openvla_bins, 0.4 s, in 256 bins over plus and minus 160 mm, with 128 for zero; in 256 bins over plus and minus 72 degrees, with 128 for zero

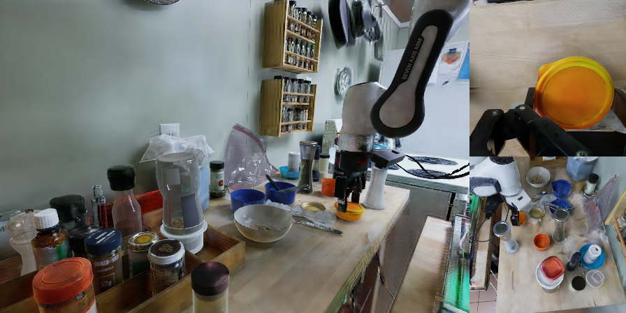R 331 148 711, -2 98 19, -75 11 -65, 79. Camera 314, 2 -98 -21

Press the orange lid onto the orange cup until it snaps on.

128 123 127 128 128 128 116
